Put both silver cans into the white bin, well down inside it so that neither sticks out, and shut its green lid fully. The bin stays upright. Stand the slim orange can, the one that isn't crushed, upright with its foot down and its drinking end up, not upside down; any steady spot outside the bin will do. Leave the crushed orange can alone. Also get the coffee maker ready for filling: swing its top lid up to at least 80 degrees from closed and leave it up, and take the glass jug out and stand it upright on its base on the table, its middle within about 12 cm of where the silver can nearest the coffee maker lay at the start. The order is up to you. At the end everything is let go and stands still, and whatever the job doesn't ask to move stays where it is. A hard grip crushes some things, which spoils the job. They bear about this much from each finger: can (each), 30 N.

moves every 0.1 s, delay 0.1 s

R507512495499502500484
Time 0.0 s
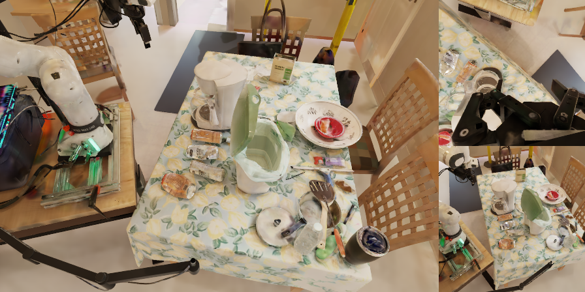C550 R429623486497598520449482584088e332552405

R514525490498504500484
R521535485498506500486
R520530486498505500500
R522531484498505500500
R524532483498505500500
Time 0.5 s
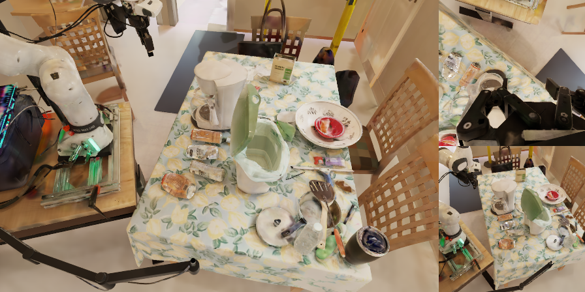C550 R433632483497598518453483587072e335550408

R526537480497505500500
R521529483498504500500
R521530483498504500500
R523532481498504499500
R525537478497504499500
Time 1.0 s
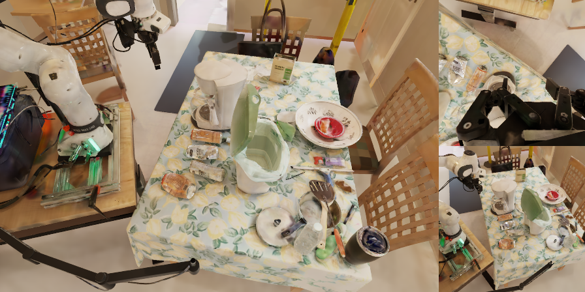C550 R440644478498599516460484590072e340546412

R520529482498503499500
R520531481498503500500
R521532480498504500500
R523537476497505499500
R519529480498503499500
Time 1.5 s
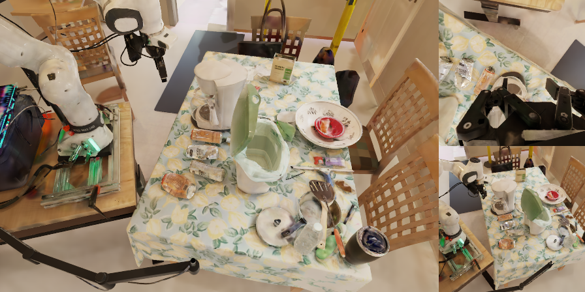C550 R445654473499599514465486593072e346543416

R519531479497503500500
R520532478498504499500
R522537474497505499500
R517530479498504500500
R517532477498504500500
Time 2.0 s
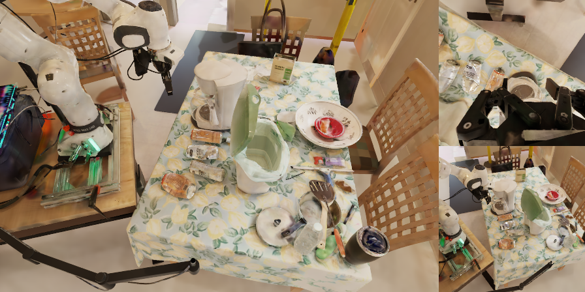C550 R451666466500599512472489595072e356540421

R519533476498504499500
R520537472497505499500
R516530477497503499500
R516531476497503499500
R517533475498504499500
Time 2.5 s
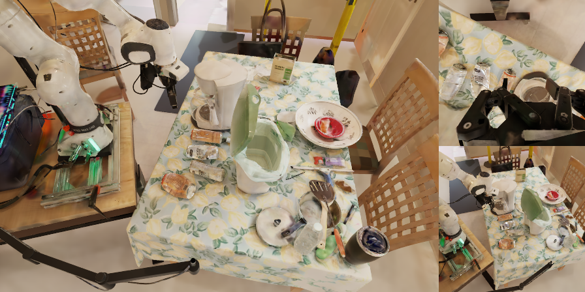C550 R456678458501600509479492597072e370538426

R519537471497505499500
R515530476498504499500
R515532475498504499500
R517533475498505499500
R520536471497505498500
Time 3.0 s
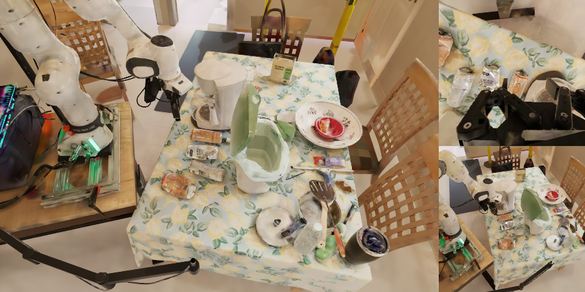C550 R460690450503600507486494599072e384539429

R518529476497504499500
R518531475497504499500
R520533475498505498500
R520535473498507498500
R517530477498505498500
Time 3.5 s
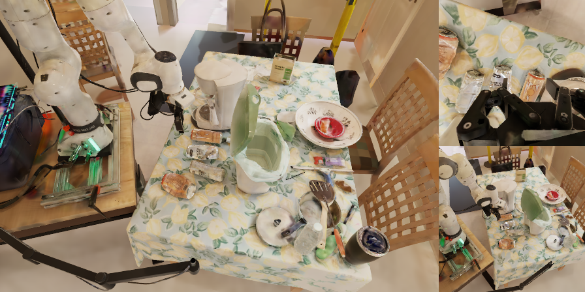C550 R464700441505600504492497600072e398542430

R516528479498505499500
R515524482498504498500
R515521483498504498500
R513519484499504498500
R512516486499503498500
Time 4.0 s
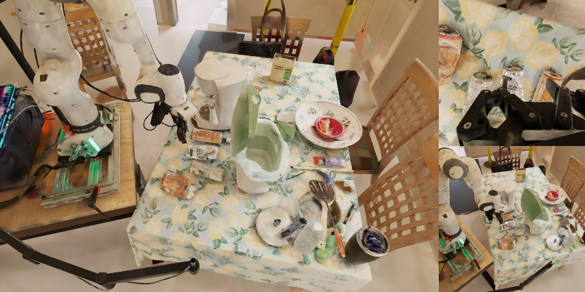C550 R467708436506600501497499600072e409547431

R511513488499503498500
R510511491499502498500
R510510492
R510510491500503499500
R510510490500503499500
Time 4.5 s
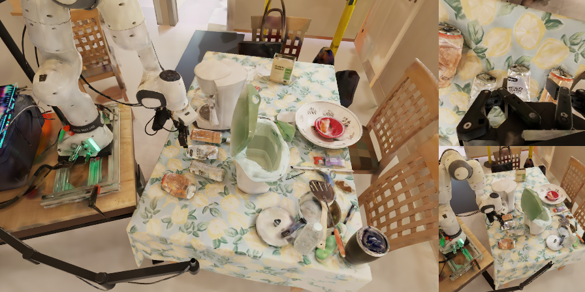C550 R469713433507600500499500600072e414550431

R509507491500503499500
R508505495
R507503498
R506502499
R506501499
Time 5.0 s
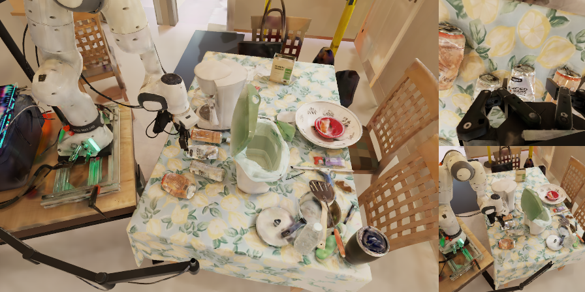C550 R469714431507600500501500600072e417551431

R506501499
R505501499
R503501499
hold
hold
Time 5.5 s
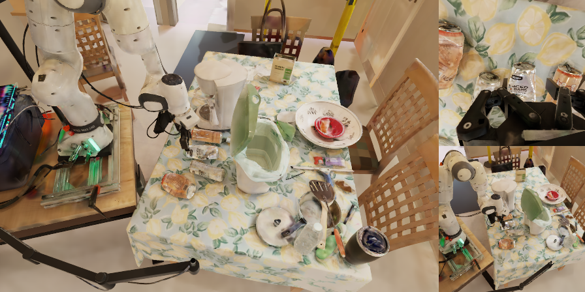C550 R471715431508600500502500600072e417552430

hold
hold
hold
R500510501499500497500
R501520501499501495500
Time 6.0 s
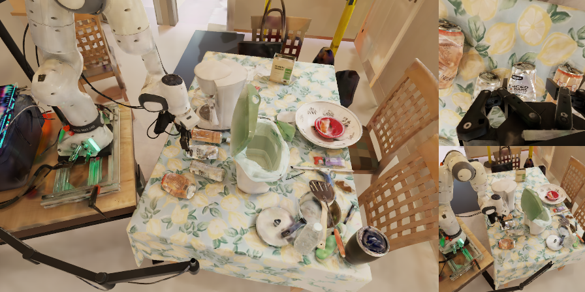C550 R471715431509600500502500600072e418553430

R499521501499501496500
R496525501500502496500
R498524501500502495500
R500521501500503495500
R499519501500503496500
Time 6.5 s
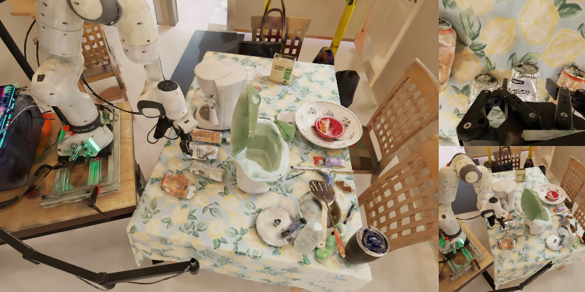C550 R472722431516599499502501600072e426559431

R500517502500503497500
R501514503501503497500
R502512503501503497500
R502509502501503497500
R502509502501503498500
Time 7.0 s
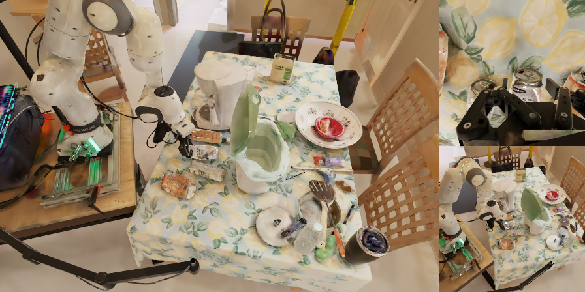C550 R471727431520598498503501600072e432565431

R501509502501503499500
R501509503
R501506503
R502504503
R502502502
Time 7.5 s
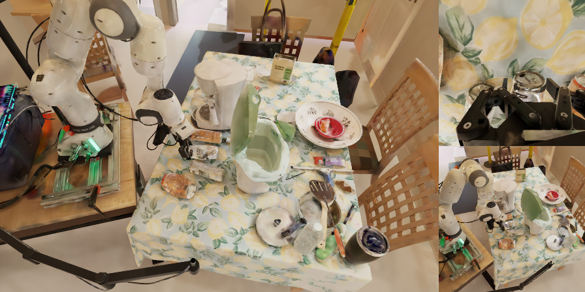C550 R471730431520598498503501600072e435568431

R501500502
R501500502
R500500502
R500500502
R500500502
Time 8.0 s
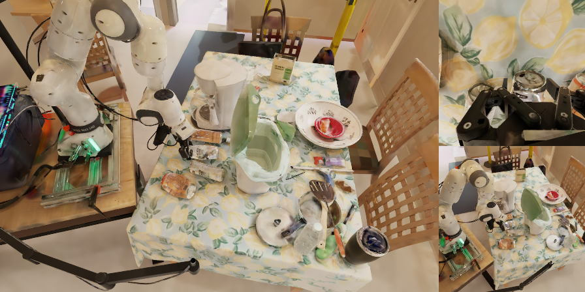C550 R472730431521598498505500600072e435568431

hold
hold
hold
hold
hold
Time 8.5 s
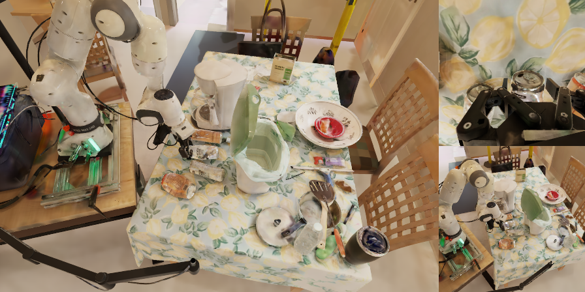C550 R472730431521598499506500600072e435568431

hold
hold
R500500499500500500486
R500500499500500500486
R500500499500500500489
hold
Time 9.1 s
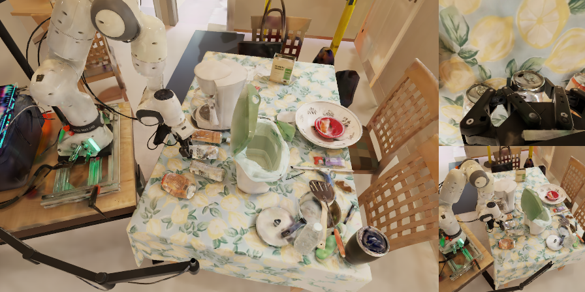C550 R472730432521598499505500600059e435567431

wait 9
R501483500500499503500
R503466500500498506500
R510445501499495508500
R518426504499492509500
R526415509498488508500
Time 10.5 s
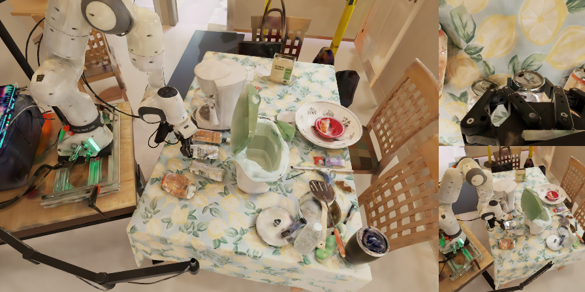C550 R474723430514599498504501600059e428561431

R518433512500490505500
R518435514500488505500
R507459511500490504500
R502474506500493503500
R498486506500495502500
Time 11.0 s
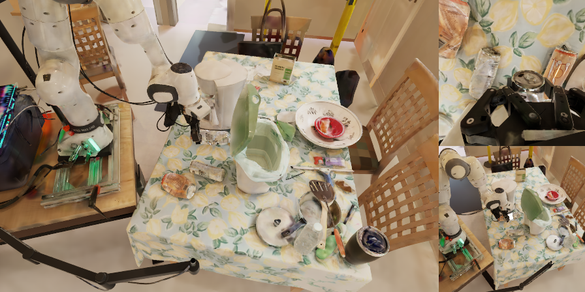C550 R483703432511599498494503600059e411548433

R495493506500496503500
R495494506500497503500
R496494506501497502500
R498493506
R499494504
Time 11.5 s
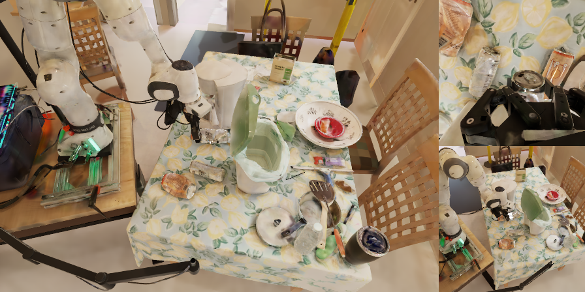C550 R482702432509600498492503600059e409547433

R499496503
R499498502
hold
hold
hold
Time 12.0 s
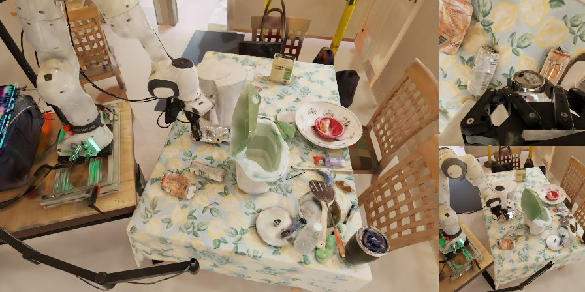C550 R482701433509600499491502600059e407546432

hold
hold
hold
hold
hold
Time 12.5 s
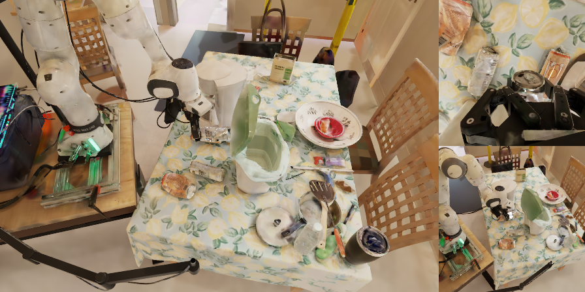C550 R481701433509600499491502600059e407546432

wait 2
R513481503498495501500
R526461506497489502500
R537442508496484502500
R543430508495482502500
R540426507493481502500
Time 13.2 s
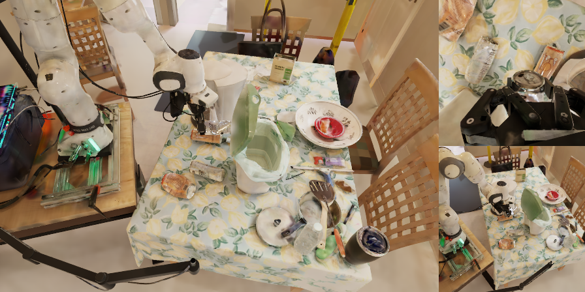C550 R488692437507600498480503598059e403544432

R536427507492480503500
R532428508490480504500
R531429509489480504500
R531430511488480505500
R531430511487480505500
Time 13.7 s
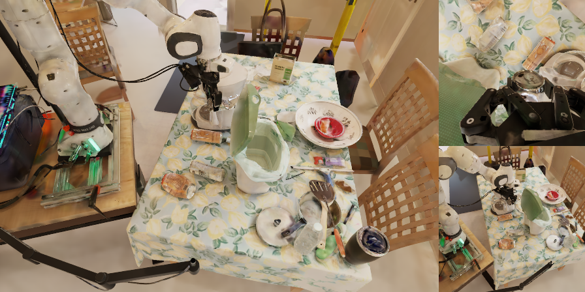C550 R500662443505599491453510588059e394541430

R533431510485479506500
R536432508484479506500
R542437505483478506500
R548444502483479507500
R557457496482479507500
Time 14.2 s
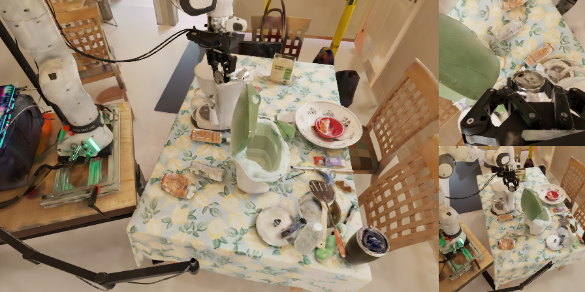C550 R509635450503597478429518568059e396542433

R564466491481479508500
R567479486481481508500
R568487482482483508500
R560494483485486506500
R558498477485487506500
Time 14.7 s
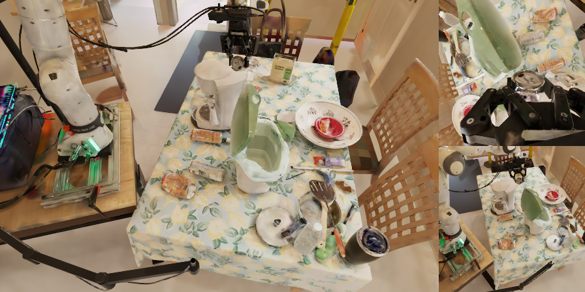C550 R524625449503593464413520546059e408547439

R557499471485487507500
R552499470486489506500
R551502466485489507500
R550505462484489508500
R544505465486490507500
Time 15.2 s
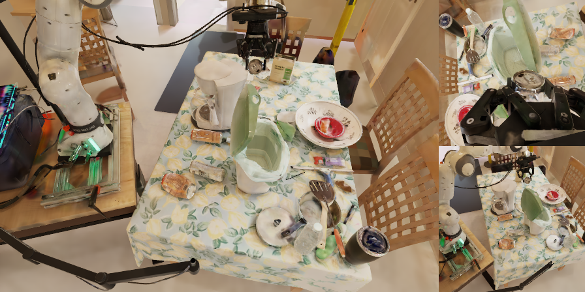C550 R540626441502587451404516525059e422558444

R542508461486490508500
R540509457485490510500
R535508459486491509500
R532511457486492509500
R529513454485492510500
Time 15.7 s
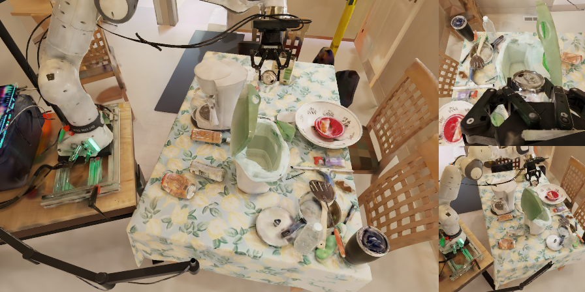C550 R549629430499581441401507510059e432568446

R525513455486493510500
R522517454486495510500
R518520453486497510500
R516523452486497510500
R514517462488498507500
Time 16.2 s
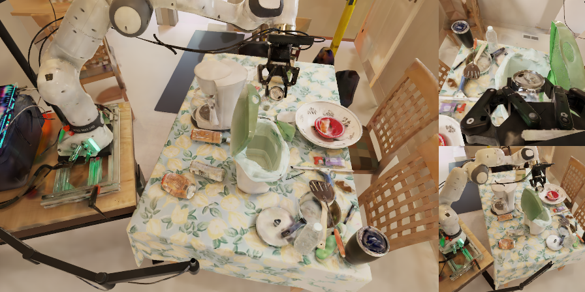C550 R553637414493572431400491501059e440578445

R510520466489501505500
R506524467489503504500
R503529465488504504500
R504523470490504503500
R502527474490506500500
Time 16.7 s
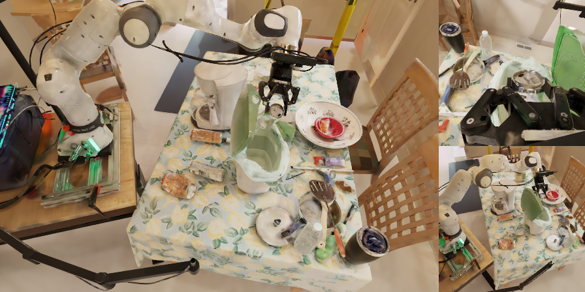C550 R552648404485565425402482504059e445587444

R499530477490509497500
R496535478489511495500
R498528482491510495500
R497531484491511493500
R496534485491513490500
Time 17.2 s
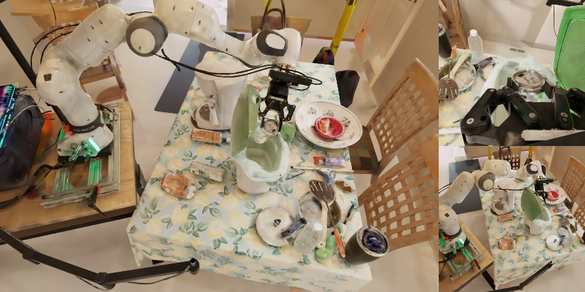C550 R549659400479560423402482513059e447593443

R494540486490515488500
R492545488490516487500
R492548489490517485500
R494543490491515486500
R496539491491514485500
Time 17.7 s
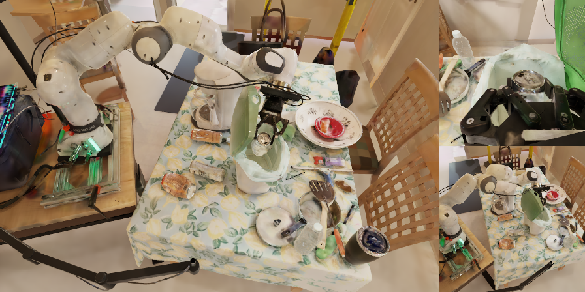C550 R544673398472557423405494530059e449600444

R499534491492512485500
R501530492492511486500
R503527492493509487500
R506519492494506490500
R508517492495505490500
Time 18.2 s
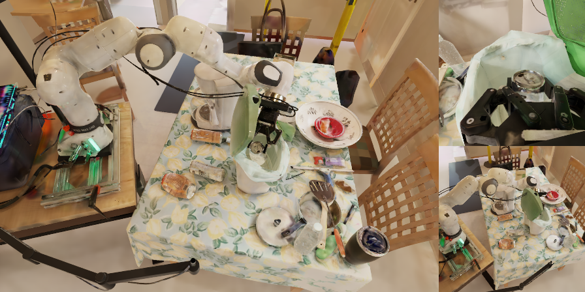C550 R540685397467556424411507544059e451605444

R509515492495504490500
R509515493495504491500
R508515492495504491500
R508516492495504491500
R508516492495504491500
